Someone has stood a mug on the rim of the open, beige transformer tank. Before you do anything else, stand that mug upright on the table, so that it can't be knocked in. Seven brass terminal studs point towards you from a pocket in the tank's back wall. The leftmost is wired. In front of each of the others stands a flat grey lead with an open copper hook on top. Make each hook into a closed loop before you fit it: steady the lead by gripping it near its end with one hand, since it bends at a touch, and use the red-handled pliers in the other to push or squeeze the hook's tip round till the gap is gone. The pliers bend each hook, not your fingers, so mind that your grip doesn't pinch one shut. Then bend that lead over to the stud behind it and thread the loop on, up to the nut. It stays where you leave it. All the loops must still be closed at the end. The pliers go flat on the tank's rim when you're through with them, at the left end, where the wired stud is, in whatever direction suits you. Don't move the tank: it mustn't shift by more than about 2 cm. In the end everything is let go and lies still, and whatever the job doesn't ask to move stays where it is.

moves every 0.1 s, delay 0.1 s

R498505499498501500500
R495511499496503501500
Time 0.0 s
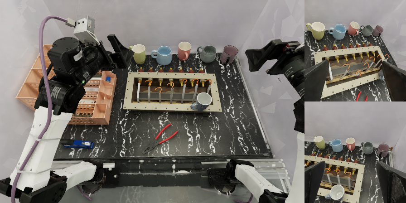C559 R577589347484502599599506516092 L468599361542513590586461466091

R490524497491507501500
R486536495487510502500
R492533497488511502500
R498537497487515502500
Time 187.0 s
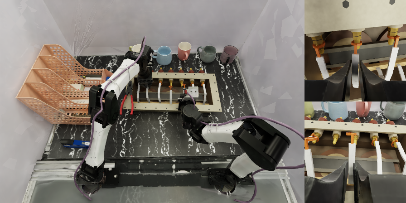C559 R532678366501508600600499499010 L488689389518593531598484492010

R499494500
R499494501
R499494500
R499494501
R500494501
R500495501
R500495501
R500495500
R500498500499500502491
R500502500497500502491 L501501502501499500491
R500508500491500501491 L501501503
R500515499486500501491 L501501503502498500491
R500519499480500501491 L502502504503498500491
R500522499476500501491 L502502505504498500491
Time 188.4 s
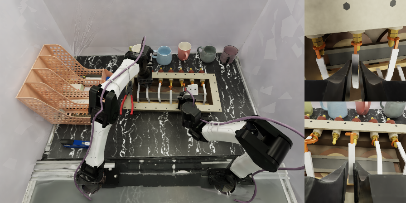C559 R532678367502516599600499498010 L488690389518593532598484492010

R500525498473499501491 L502502506504497500491
R501528496471499501491 L502502506504497500491
R501531493470499501491 L502503507505497500491
R502533490469500501491 L502503509506496500491
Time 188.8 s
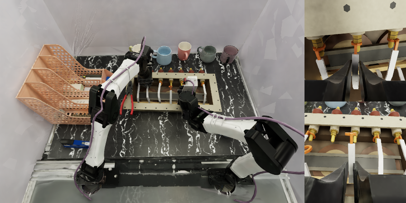C559 R532678371502535594600501498010 L488690389518593533598484493010

R503534487468500501491 L503504510506496500491
R503536485467500501491 L503504511507496500491
R503538484467501500491 L503504512507496500491
R503539482467501500491 L503504512507496501491
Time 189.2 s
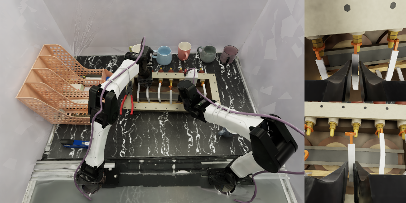C559 R532679372500553585600503498010 L488690389518593533598483494010

R504540480466501499491 L503504512506496501491
R505540478465501499491 L503504512506496501491
R506539475464501498491 L503504512506496501491
R506538472463502498491 L503504512507497501491
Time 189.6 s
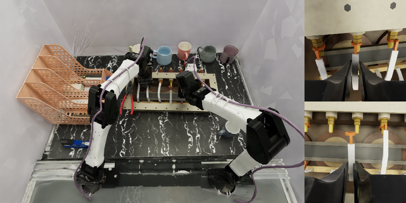C559 R531681374499569573600504498010 L488690389518593533598483494010

R507537470462502498491 L502504512507497501491
R508536468462502497491 L502504512507497501491
R509534468465502497491 L502504512507497501491
R509532468467502497491 L502504512506497501491
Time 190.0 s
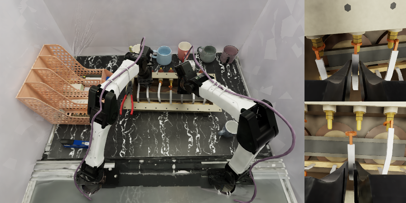C559 R530682375498580559600505497010 L488690389518592533598483494010

R510529471472502497491 L502504512506497501491
R510527474476503497491 L502504512506497501491
R510525476480503497491 L502504512506497501491
R510524479482503496491 L502504512506497501491
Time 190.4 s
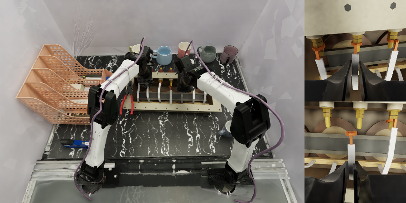C559 R530682375496586551600506497010 L488690389518592533598483494010

R510522482484503496491 L502504512506497501491
R510521484485503496491 L502504512506497501491
R510521484486502496491 L502504512506497501491
R510519486487502496491 L502504512506497501491
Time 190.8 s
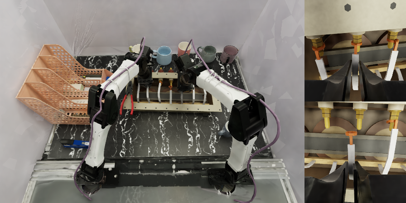C559 R531683376497588548600506497010 L488690389518592533598483494010

R510518488487502496491 L502504512506497501491
R510518487488502496491 L502504512506497501491
R510517487488502496491 L502504512506497501491
R509517486489502496491 L502504512506497501491
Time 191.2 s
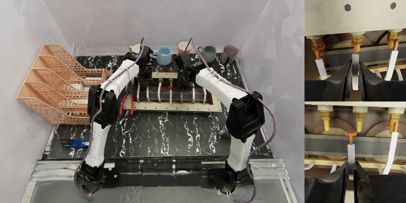C559 R531683377496588547600506497010 L488690389518592533598483494010

R509517486489502496491 L502504512506497501491
R509516485489502496491 L502504512506497501491
R509516485489502496491 L502504512506497501491
R509516485490502497491 L502504512506497501491
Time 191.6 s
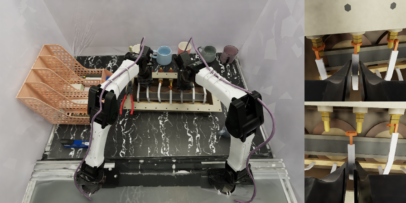C559 R531683377497589546600505497010 L488690389518592533598483494010

R509516484490503497491 L502504512506497501491
R509516484490502497491 L502504512506497501491
R509515485491502496492 L502504512506497501491
R509515485491502496492 L502504512506497501491
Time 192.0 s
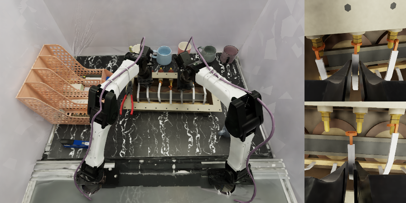C559 R531683378496589545600506497010 L488690389518592533598483494010

R509515485491502496492 L502504512506497501491
R508514485492502496491 L502504512506497501491
R508514485492501496491 L502504512506497501491
R508514486493500496492 L502504512506497501491
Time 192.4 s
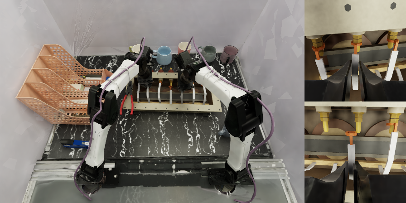C559 R531683377497590544600507494010 L488690389518592533598483494010

R507514486493500496492 L502504512506497501491
R507513487494499496492 L502504512506497501491
R506512489494499496491 L502504512506497501491
R506512489494499496492 L502504512506497501491
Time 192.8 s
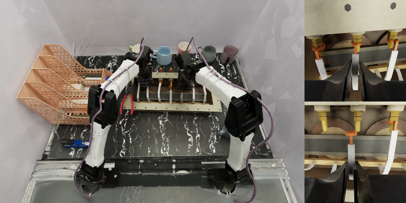C559 R531683377497590543600507493010 L488690389518592533598483495010

R506512490495499496492 L502504512506497501491
R506511491495498496492 L502504512506497501491
R505511492496498496492 L502504512506497501491
R505511492496498496492 L502504512506497501491
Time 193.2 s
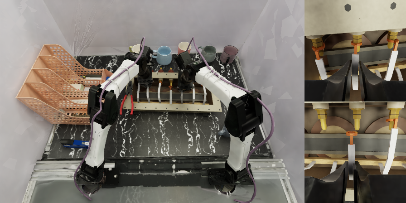C559 R531684376497590542600507493010 L488690389518592533598483495010

R505511493496498496492 L502504512506497501491
R505511493496498496492 L502504512506497502491
R505511491494498496492 L502502511506498501491
R505511490493498496492 L501500509505498501491
R505511486488498496492 L501498508504499501491
R506510484485497496492 L500496506503500500491
R506509481482497496492 L500496506503500500514
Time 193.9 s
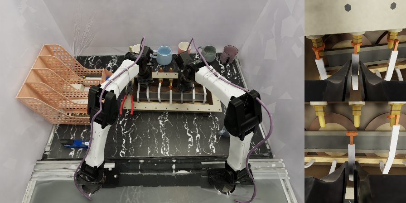C559 R531685374498594535600505492010 L488690389518592533598483495010

R506508479481497497492 L500496506503500500508
R506506479481498497492 L500496506503500500513
R506504479482498498492 L499497502
R505500482483498498492 L499500497
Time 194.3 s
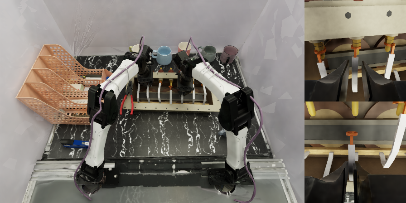C559 R531688369499599516600502492010 L488689392519591537598481495021

R505496484484498499492 L500501495
R504492489489498500492 L499494492
R503490490492498500492 L498488489498501501500
R503488494498497501492 L496475483497501501500
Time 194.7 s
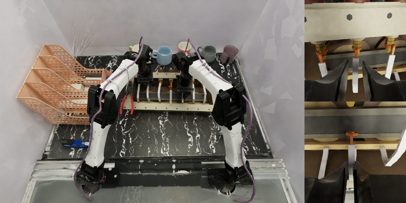C559 R532690367500600505600500491010 L488688391518591537598482495021

R504487498502497500492 L494462477496501501500
R504487500503497500492 L495462479497501500500
R504488502505497500492 L493457473498502500500
R504488504507497500492 L492454467
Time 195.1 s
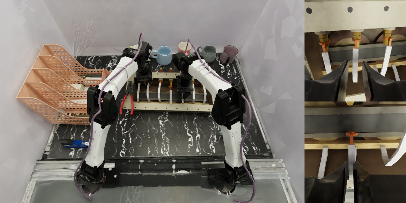C559 R532690367500600505600500491010 L487682389517592534599483496021

R504488506508497500492 L491447464
R504488509510497500492 L490441461505504500500
R505489512512497499492 L488441459510506501500
R505489513513497499492 L488452463510506502500
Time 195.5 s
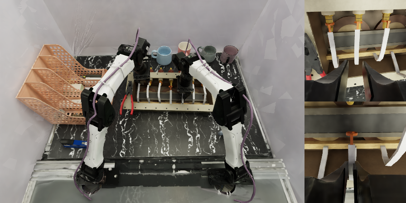C559 R532690367499600508600502491010 L482669380517592537599484495021

R505489516514497499492 L488458464514510504500
R505490518515497498492 L491466471517512505500
R505490519515497497492 L491478474515511506500
R506490519515498497492 L492476479516510505500
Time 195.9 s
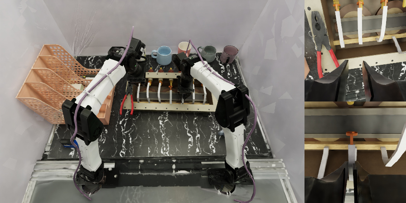C559 R532690367498599511600503491010 L479661370517587546598489486021

R506490520515498496492 L494475486516509503500
R506490521515498496492 L493479486514509503500
R506489521515498496492 L495481487512508503500
R506489521515498496492 L496483489511507503500
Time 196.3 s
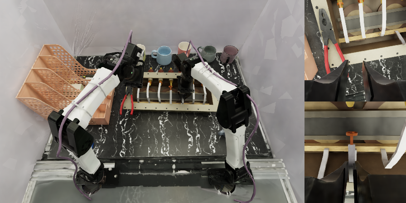C559 R532690368498599513600503491010 L477657367518583553598493480022

R506488521515498496492 L498487491509506502500
R506487521515498496492 L498489491507506502500
R506486521515498496492 L497490490507505502500
R505486521515497496492 L498489489507505502500
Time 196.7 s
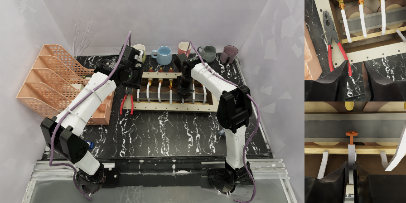C559 R532691368498599515600503491010 L476654365518580558597496476022

R505485521515498496492 L497488488507505502500
R505484521515498496492 L498488490507505501500
R505484520515497497492 L499491493505504501500
R505483520514497497492 L500494494504503501500
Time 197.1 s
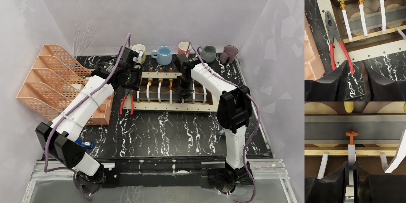C559 R532692369499599516600503491010 L475652364519578560596497474022

R505483519514498497492 L501496496503503501500
R505483519513498497492 L501497495503503501500
R505484517511499497492 L501497495502503501500
R505487512508500498492 L500497495502503501500
